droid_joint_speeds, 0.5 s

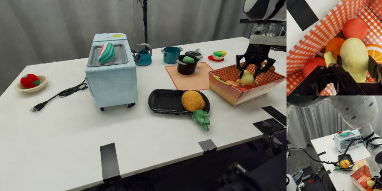R joints -25 27 -3 -118 8 131 11, 466 -237 84, -17 19 -97, 72 70 0, 46. Camera 147 393 434, 73 -28 -63, -39 -92 -4

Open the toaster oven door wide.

[-0.01, 0.00, 0.01, 0.01, -0.01, -0.01, 0.01, 0.25]
